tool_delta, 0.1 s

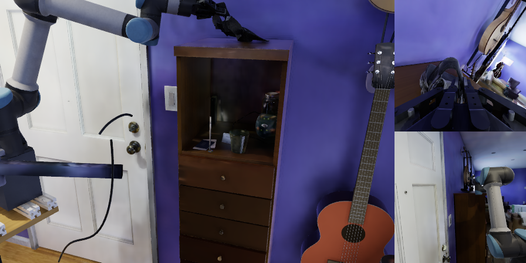R 84 -10 1243, 98 16 14, 20 -45 -87, 6. Camera 493, 0 35 94, 100 0 0

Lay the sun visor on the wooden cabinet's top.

R482490514502495499494
